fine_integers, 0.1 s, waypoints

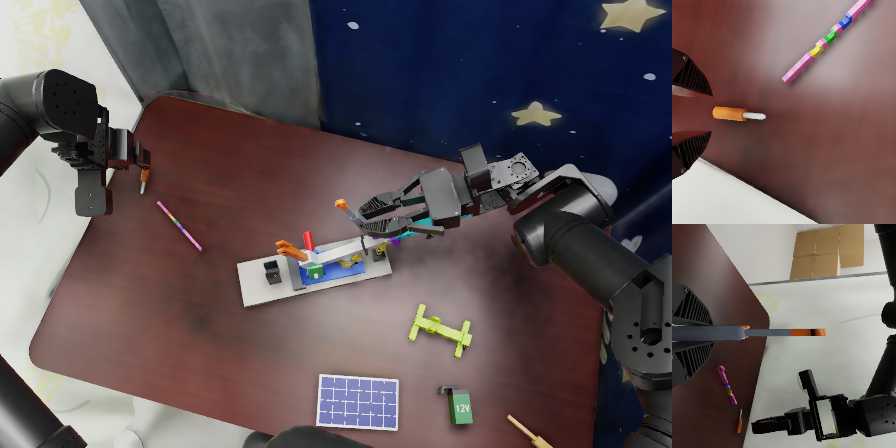R 446 45 207, -45 87 -22, 89 46 1, 12. L 503 510 68, 25 7 -96, -28 96 0, 29. Camera 148 14 969, 35 9 -93, 26 -97 0
44560,4496,20713,-9620,-15933,-7789,1191,50325,50965,6762,-4113,28465,499,2932

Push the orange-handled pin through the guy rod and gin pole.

44599,4439,20672,-9632,-15907,-7741,0,51503,51293,2647,-4082,28522,451,3034
